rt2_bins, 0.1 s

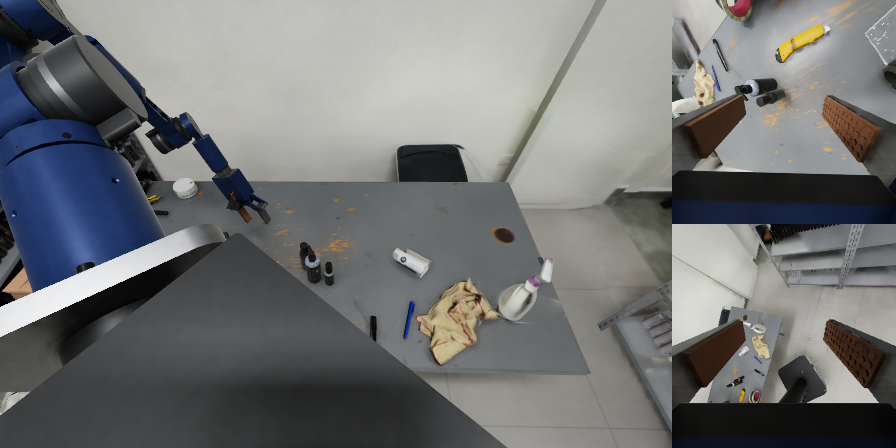R 253 -503 769, 59 2 -81, -52 -76 -39, 75. L 315 620 248, 8 -41 -91, -24 88 -41, 75. Base. Head 40 52. Camera 6 39 1007, 47 41 -78, 65 -76 -1

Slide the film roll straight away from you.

0 128 128 128 128 128 128 0 97 153 96 139 140 160 1 128 128 128 128 128
